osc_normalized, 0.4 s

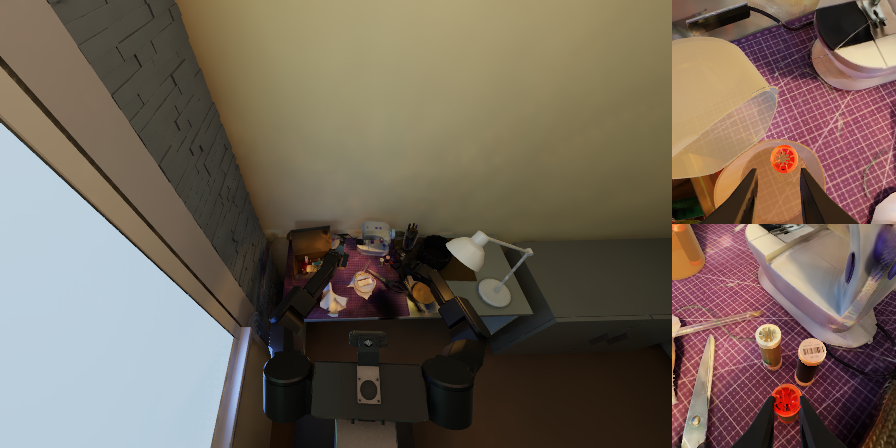R 583 -181 58, 56 61 -56, 74 -67 0, 15. L 616 73 74, 61 -23 -76, -35 -94 0, 26. Camera -95 61 1216, 63 3 -78, 3 -100 -2

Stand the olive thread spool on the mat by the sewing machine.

[0.001, -0.001, 0.000, 0.000, 0.001, -0.001, 0.75, -0.008, 0.002, -0.009, 0.000, 0.000, 0.000, 0.49]
